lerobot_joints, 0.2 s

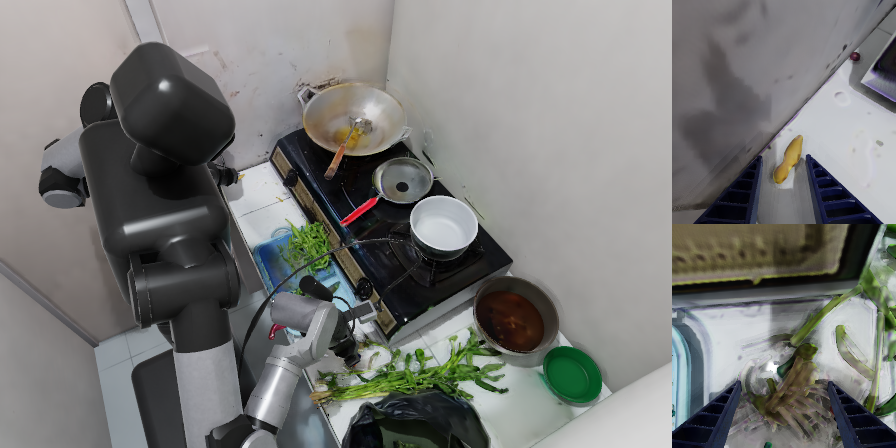R joints 7 -49 20 -138 -19 79 -43, 267 -269 15, 44 -2 -90, -5 -100 0, 71. L joints 44 25 -16 -142 -37 63 17, 190 382 40, 57 51 -64, 67 -74 0, 37. Camera 47 -612 1081, 27 52 -81, 89 -46 0
{"right_j1.pos": 7.3, "right_j2.pos": -49.4, "right_j3.pos": 20.4, "right_j4.pos": -138.1, "right_j5.pos": -19.2, "right_j6.pos": 79.2, "right_j7.pos": -43.2, "right_grip.pos": 69, "left_j1.pos": 44.2, "left_j2.pos": 24.7, "left_j3.pos": -16.4, "left_j4.pos": -141.6, "left_j5.pos": -36.9, "left_j6.pos": 62.7, "left_j7.pos": 17.0, "left_grip.pos": 35}

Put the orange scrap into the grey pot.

{"right_j1.pos": 6.3, "right_j2.pos": -50.7, "right_j3.pos": 18.3, "right_j4.pos": -139.5, "right_j5.pos": -23.2, "right_j6.pos": 81.7, "right_j7.pos": -43.0, "right_grip.pos": 63, "left_j1.pos": 46.2, "left_j2.pos": 25.2, "left_j3.pos": -16.6, "left_j4.pos": -140.4, "left_j5.pos": -40.0, "left_j6.pos": 58.1, "left_j7.pos": 14.5, "left_grip.pos": 29}
